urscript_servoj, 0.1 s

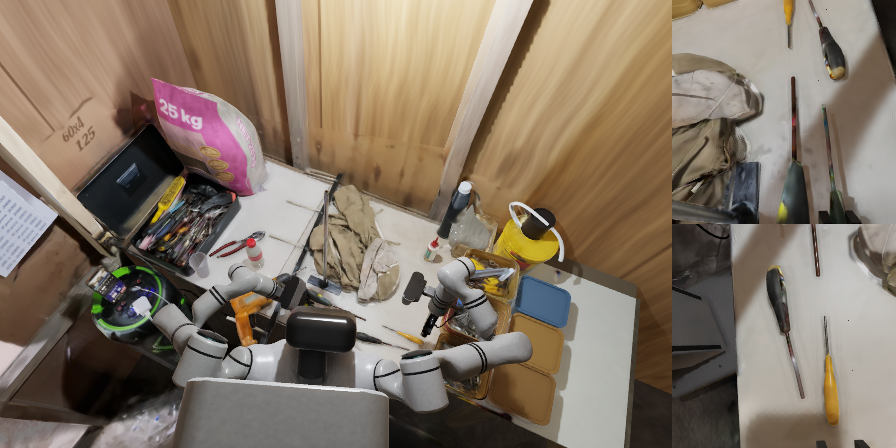R joints 24 72 -94 -106 -101 -115 148, 209 -317 134, -16 5 -99, 91 -37 -17, 27. L joints -24 -97 116 98 115 69 -107, 284 55 46, 9 -55 -83, -91 30 -29, 16. Camera -180 -49 1373, 51 3 -86, 8 -100 2
servoj([0.4144, 1.2548, -1.6358, -1.8419, -1.7662, -2.0079, 2.5799]) # right
rq_move(149) # right
servoj([-0.4108, -1.6953, 2.0217, 1.7033, 2.0009, 1.2011, -1.8597]) # left
rq_move(193) # left

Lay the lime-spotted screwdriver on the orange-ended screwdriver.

rq_move(146) # right
servoj([-0.4077, -1.6994, 2.0235, 1.7013, 2.0030, 1.1953, -1.8573]) # left
rq_move(255) # left
